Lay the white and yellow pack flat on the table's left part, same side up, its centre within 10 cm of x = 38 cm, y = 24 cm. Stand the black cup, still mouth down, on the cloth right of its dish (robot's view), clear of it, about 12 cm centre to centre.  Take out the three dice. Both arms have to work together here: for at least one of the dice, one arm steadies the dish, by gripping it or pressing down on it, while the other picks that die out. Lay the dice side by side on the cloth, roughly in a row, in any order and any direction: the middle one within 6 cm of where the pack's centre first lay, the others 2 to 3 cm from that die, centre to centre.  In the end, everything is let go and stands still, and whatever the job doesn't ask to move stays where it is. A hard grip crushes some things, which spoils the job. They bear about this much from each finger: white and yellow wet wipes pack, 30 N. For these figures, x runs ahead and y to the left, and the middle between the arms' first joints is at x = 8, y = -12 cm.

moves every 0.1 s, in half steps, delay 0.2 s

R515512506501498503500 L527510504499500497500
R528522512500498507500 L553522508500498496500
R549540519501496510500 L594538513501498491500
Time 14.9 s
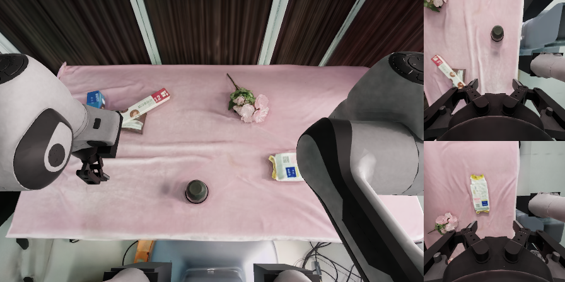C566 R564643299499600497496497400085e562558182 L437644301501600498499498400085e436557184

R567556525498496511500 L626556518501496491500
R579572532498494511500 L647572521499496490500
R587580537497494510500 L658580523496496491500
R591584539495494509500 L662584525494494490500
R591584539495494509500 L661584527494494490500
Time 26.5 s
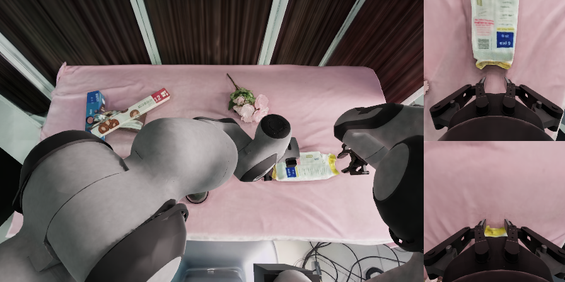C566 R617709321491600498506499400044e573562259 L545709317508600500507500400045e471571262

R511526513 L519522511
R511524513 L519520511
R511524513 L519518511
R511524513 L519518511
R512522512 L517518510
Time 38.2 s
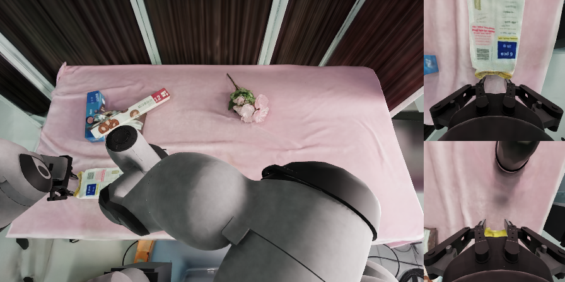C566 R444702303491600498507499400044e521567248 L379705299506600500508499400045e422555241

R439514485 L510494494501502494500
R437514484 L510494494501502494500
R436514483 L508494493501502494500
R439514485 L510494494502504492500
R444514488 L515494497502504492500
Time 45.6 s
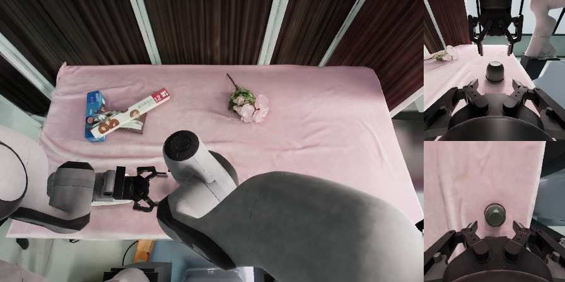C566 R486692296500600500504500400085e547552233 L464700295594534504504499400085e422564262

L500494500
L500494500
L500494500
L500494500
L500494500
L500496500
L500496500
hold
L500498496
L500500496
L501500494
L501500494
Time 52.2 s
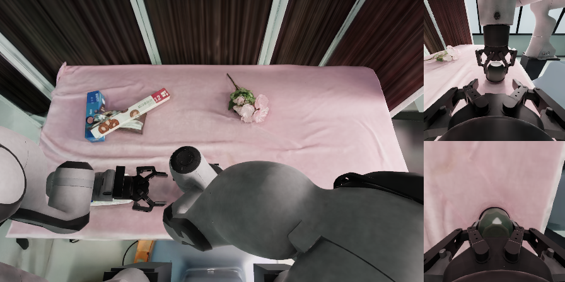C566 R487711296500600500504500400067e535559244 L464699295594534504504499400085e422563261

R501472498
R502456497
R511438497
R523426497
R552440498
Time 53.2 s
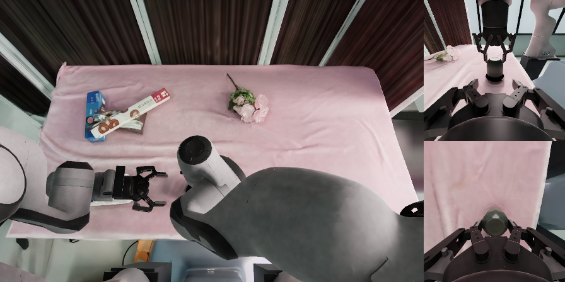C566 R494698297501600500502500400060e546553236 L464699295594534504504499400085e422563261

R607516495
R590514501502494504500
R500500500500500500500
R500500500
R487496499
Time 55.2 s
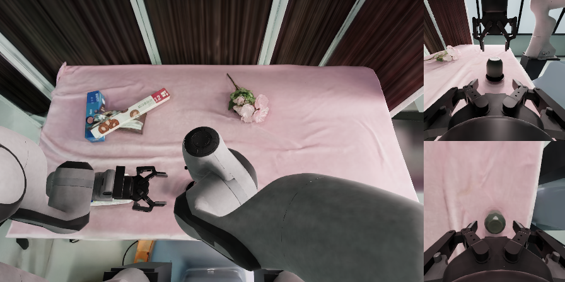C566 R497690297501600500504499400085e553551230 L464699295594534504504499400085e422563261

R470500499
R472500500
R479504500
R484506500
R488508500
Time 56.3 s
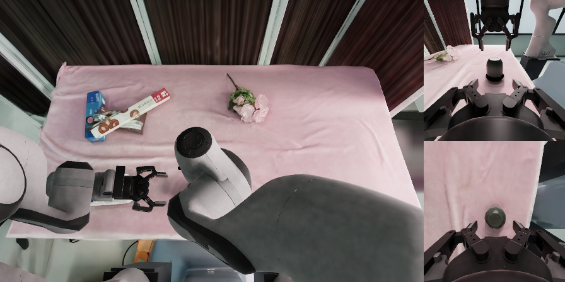C566 R493689297501600500504500400085e552551230 L464699295594534504504499400085e422563261

hold
hold
hold
hold
hold
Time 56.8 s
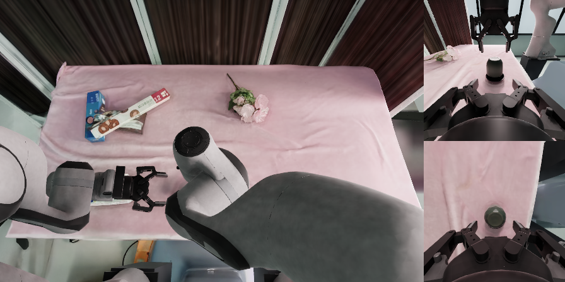C566 R492690297501600499503499400085e551552231 L464699295594534504504499400085e422563261

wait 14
R504502498
R504502498
hold
hold
hold
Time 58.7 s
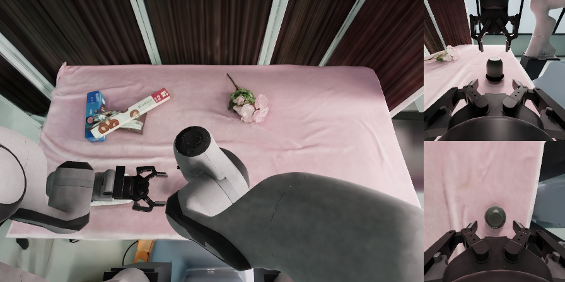C566 R493690297501600499504499400085e551551231 L464699295594534504504499400085e422563261

hold
R498516503
R500534504501498503500
R500554504
R501568505
R499576506
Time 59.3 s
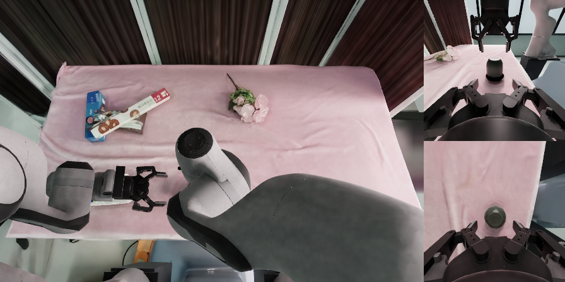C566 R493690297499600500504500400085e551552231 L464699295594534504504499400085e422563261

R497566510
R495560509
R492550509
R492544509
R492540509
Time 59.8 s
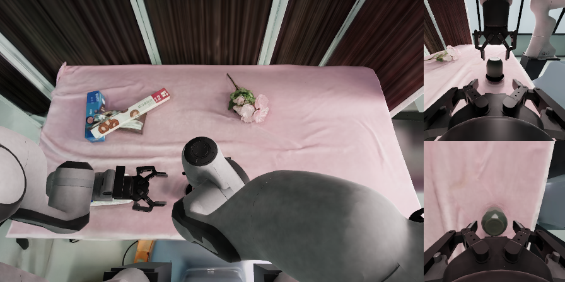C566 R494699297498600501504501400085e546553235 L464699295594534504504499400085e422563261

R492540509
R492534509
R493534508
R493534508
R493532508
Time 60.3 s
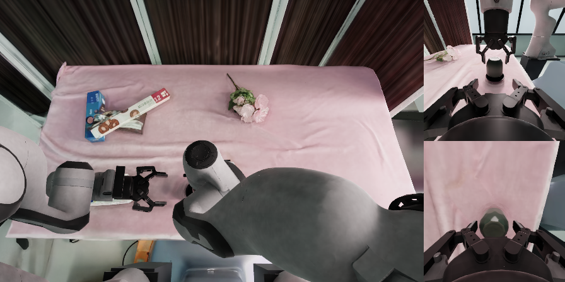C566 R494703296498600501504501400085e543554238 L464699295594534504504499400085e422563261

R495528509
R495526509
R495522509
R492520509
R492520509
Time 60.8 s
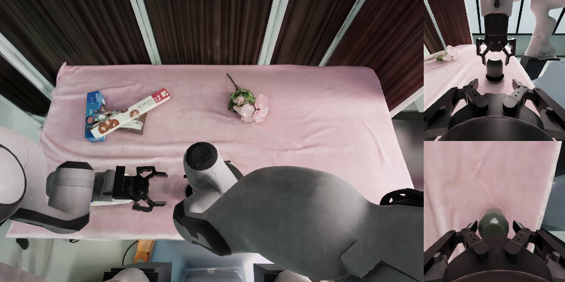C566 R494705296498600501504501400085e542555239 L464699295594534504504499400085e422563261

R492520509
R492518509
R492516509
R494510506
R496504502
hold
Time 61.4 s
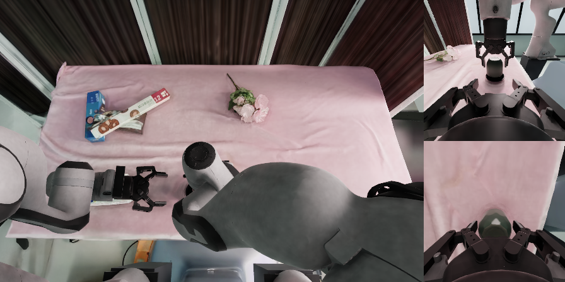C566 R493707297499600500505500400085e540556241 L464699295594534504504499400085e422563261

R501494498
R501492498
R501492498
R502492497
R502492497
R502492497
R502492497
R502494497
R502494497
R503496495
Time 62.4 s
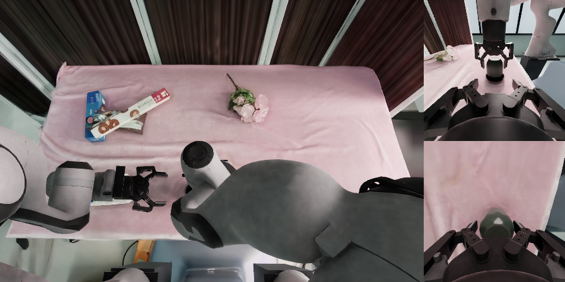C566 R493708298499600500505500400085e539557242 L464699295594534504504499400085e422563261

R506498494
R506500494
R505500496
hold
hold
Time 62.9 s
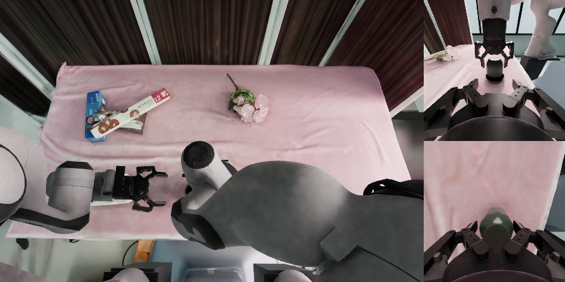C566 R493707297499600500505500400085e540557241 L464699295594534504504499400085e422563261

hold
hold
R500500500500500500475
R500500500500500500475
R500500500500500500476
R500500500500500500490
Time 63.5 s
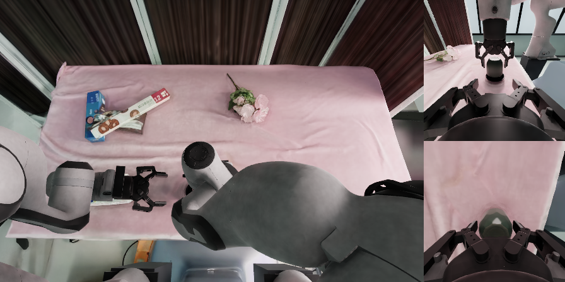C566 R493707297499600500505500400077e540556241 L464699295594534504504499400085e422563261

R500502500501500498494
R500504500501500498494
R500502500501500498494
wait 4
R500496500
R501490498
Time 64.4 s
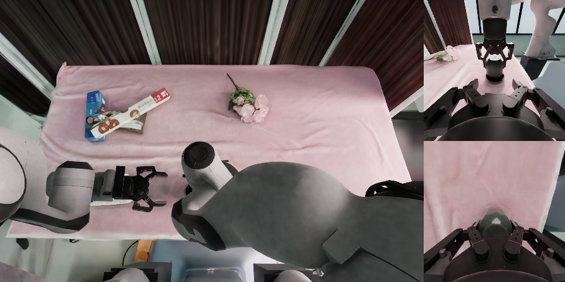C566 R493707297499600500505500400066e540556241 L464699295594534504504499400085e422563261

R505474496
R505458496
R525452496
R546450497
R574464497
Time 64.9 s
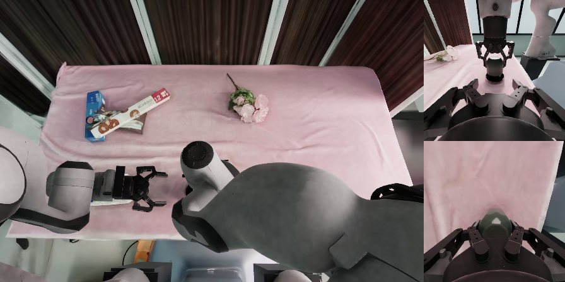C566 R494705297500600500505500400066e542555240 L464699295594534504504499400085e422563261

R593476499
R583486500
R582496502
R576502505
R563504507
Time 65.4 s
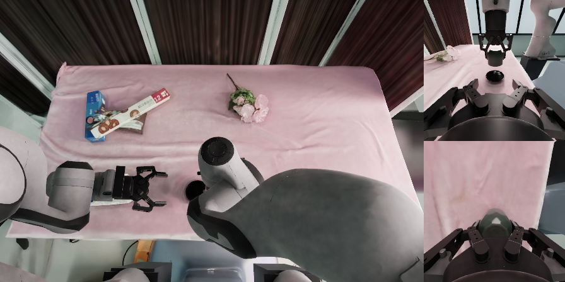C566 R506701297501600500503500400066e550553235 L464699295594534504504499400085e422563261

R549514508502496504490
R533522507504496505490
R521526508504496505490
R516528509
R510530511
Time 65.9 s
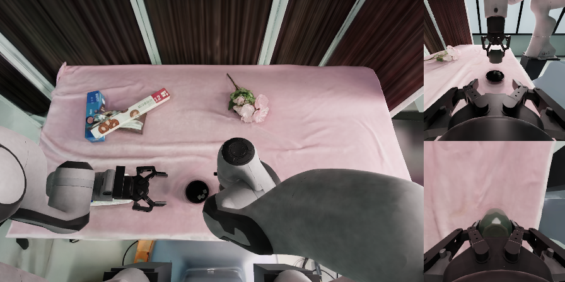C566 R516703296501600499504499400066e552552234 L464699295594534504504499400085e422563261

R508532514
R505534515
R505536515
R504530514
R501528514
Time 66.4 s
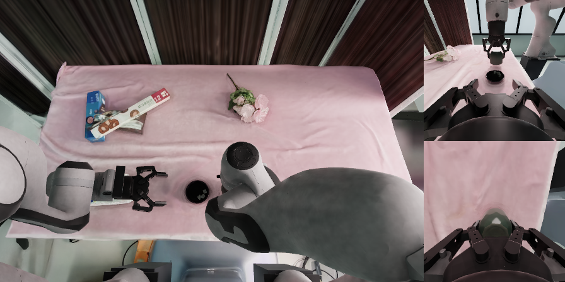C566 R517706296500600500504500400066e551553236 L464699295594534504504499400085e422563261

R499524513
R496520514
R496516514
R495514516
R497514517
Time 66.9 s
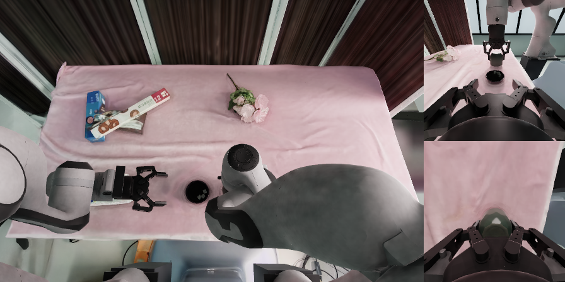C566 R518708296500600500504500400066e549554238 L464699295594534504504499400085e422563261

R497514517
R498512515
R500510512
R499506509
R498502503
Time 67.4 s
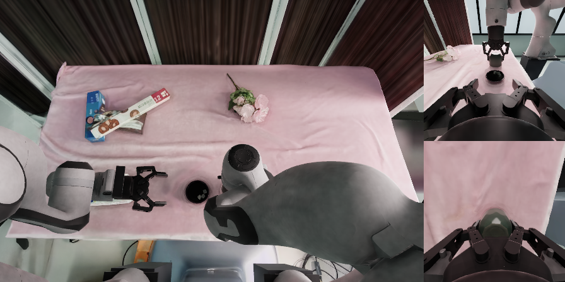C566 R517709297499600500505500400066e547554240 L464699295594534504504499400085e422563261

hold
hold
hold
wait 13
R502498497500500500519 L505502499500496500500
R502498497500500500519 L513504498500494500500
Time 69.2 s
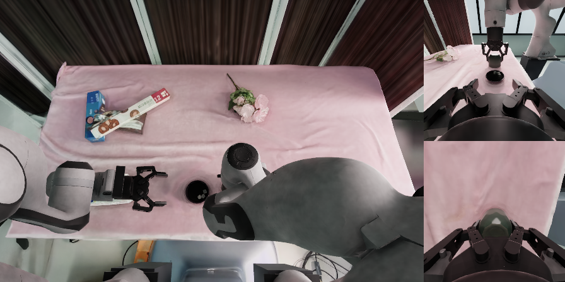C566 R517710298499600500505500400066e546555241 L464699296594534504504499400085e422563261

R504486493500500500519 L521508496500490500500
R506474490500500500511 L529512494502486501500
R504454493 L540514491502484501500
R504436493 L544518488503486502500
R474440494 L543522486504486505500
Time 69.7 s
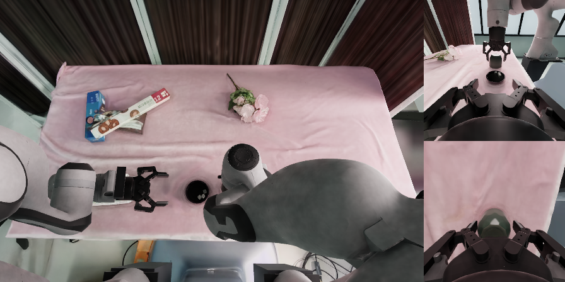C566 R518710297499600500505500400085e547554240 L466700296594533507508498400085e422564261

R445452496 L543524486503486506500
R406466494 L539524485503486506500
R376480495 L537524484503488506500
R372488502 L531522486502488508500
R379494506499502495500 L529522487502488508500
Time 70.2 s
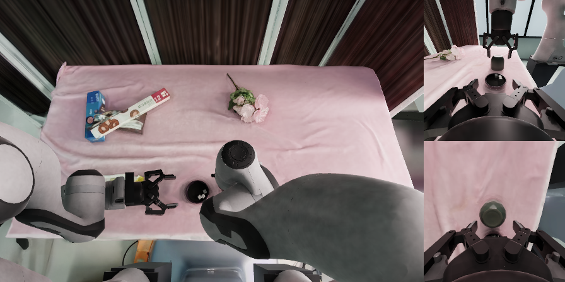C566 R510701296497600501505501400085e552552233 L472701295594531514516498401085e424564263

R407504513497504494500 L523520488502486508500
R428510516497504494500 L519516488502486508500
R458516517497504494500 L512514488502490508500
R475516515497504494500 L507512488502494508500
R488516512497504494500 L506512490504496509500
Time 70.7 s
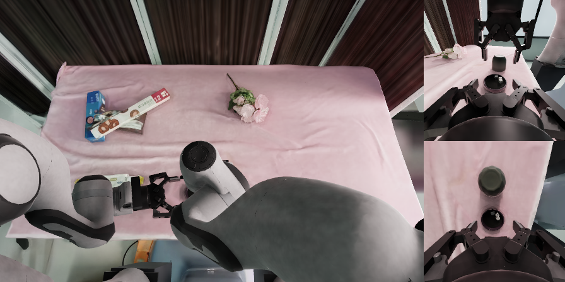C566 R491697294497600502506502400085e547553233 L477703294593531521523497403085e425565264

R492512509497504494500 L505512491504498509500
R492510509499504495500 L505512491504498509500
R492510509499504495500 L505508491503498506500
R492510509 L504502493
R493510508
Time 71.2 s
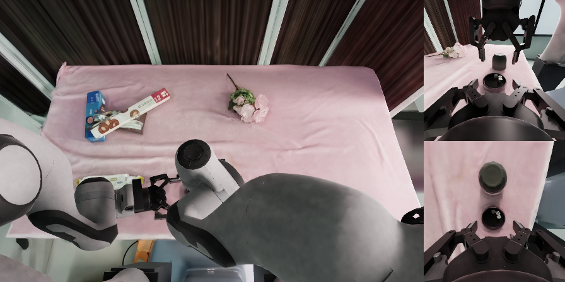C566 R490698295498600501506501400085e545553235 L477704293592533523525499403085e425565264

R497506505
R500502504 L498496503
L498494503
R504496500 L498494503
R504496500 L498494503
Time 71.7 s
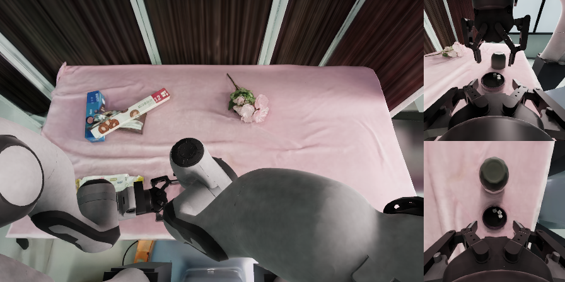C566 R488700296500600500505500400085e543554237 L478705292591534523525500403085e426565264

R505496499 L498494503
R504496498 L499496502
R504496498
R502496497
R502496497
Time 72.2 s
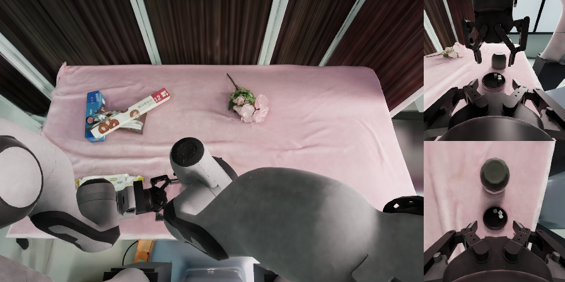C566 R489700297500600500505500400085e543554237 L477705293591534524525501403085e426565264

R502496497
R502496497
R502496497
R502496497
R502496497
R502496497
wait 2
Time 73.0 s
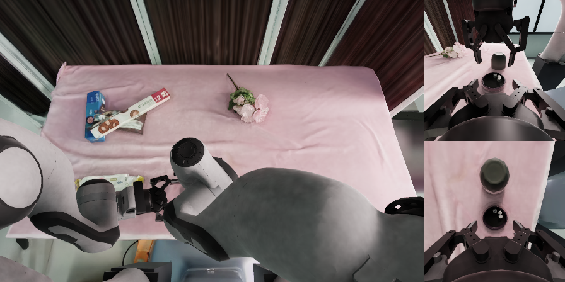C566 R489700296500600500505500400085e543554237 L477705292591534524525500403085e426564264

hold
hold
hold
hold
R498502499500488500460 L499504502498500499460
R499502497500474500460 L500506504498500499460
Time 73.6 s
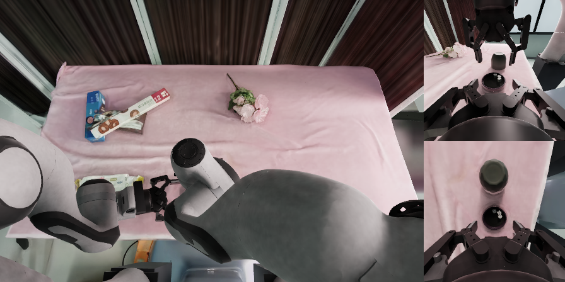C566 R489699296500600500505501400085e544554236 L477705293591534524525500403085e426564264

R499516495500462500460 L499510506500500500460
R499530495500456500460 L500514507500502500460
R498542496500454500472 L500516507500502500460
R494550499500454500484 L499516509500502500461
R492554502500454500500 L502520508500502500475
